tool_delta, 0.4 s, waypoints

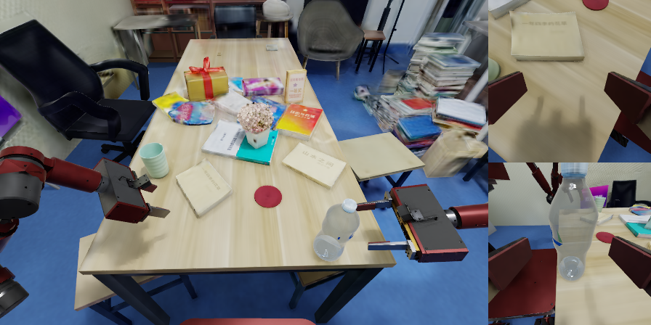R 275 475 276, -95 29 7, 8 0 100, 92. L -238 502 370, 48 82 32, 55 0 -83, 91. Base. Head 0 45. Camera 613, -1 70 71, 100 1 0

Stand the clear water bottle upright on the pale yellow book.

R501499550500500500501 L500500500500500499500 B500500501
